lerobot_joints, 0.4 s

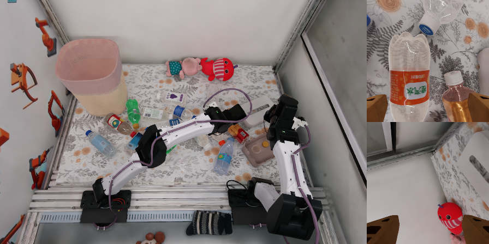R joints -12 56 41 -12 12 107, 326 -407 234, 81 -38 -44, -31 36 -88, 58. L joints -65 144 137 -60 -27 -85, 316 -175 102, 55 -11 -83, 35 -87 35, 74. Camera -167 4 958, 49 -2 -87, -1 -100 2
{"right_j1.pos": -11.6, "right_j2.pos": 55.6, "right_j3.pos": 41.3, "right_j4.pos": -12.0, "right_j5.pos": 11.7, "right_j6.pos": 107.2, "right_grip.pos": 62, "left_j1.pos": -64.7, "left_j2.pos": 143.9, "left_j3.pos": 137.1, "left_j4.pos": -60.3, "left_j5.pos": -27.5, "left_j6.pos": -84.9, "left_grip.pos": 80}

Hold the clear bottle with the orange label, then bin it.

{"right_j1.pos": -11.6, "right_j2.pos": 55.6, "right_j3.pos": 41.3, "right_j4.pos": -12.1, "right_j5.pos": 11.6, "right_j6.pos": 107.2, "right_grip.pos": 64, "left_j1.pos": -63.8, "left_j2.pos": 151.2, "left_j3.pos": 140.9, "left_j4.pos": -60.4, "left_j5.pos": -27.1, "left_j6.pos": -84.2, "left_grip.pos": 73}
